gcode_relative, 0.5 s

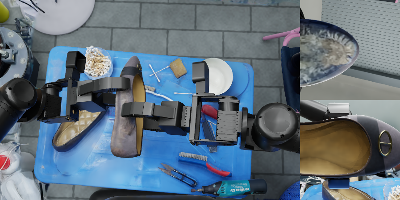R 280 47 272, 15 92 -37, -18 -34 -92, 94. L 339 13 275, 0 -94 33, 17 33 93, 79. Camera 171 -3 1089, 17 -1 -98, -7 -100 0

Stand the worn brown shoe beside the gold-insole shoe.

T1 G91 G1 X0.5 Y-0.3 Z-0.1 A0.2 B0.0 C0.0 S32.8
T2 G91 G1 X0.1 Y0.0 Z0.5 A0.0 B0.0 C0.0 S37.8
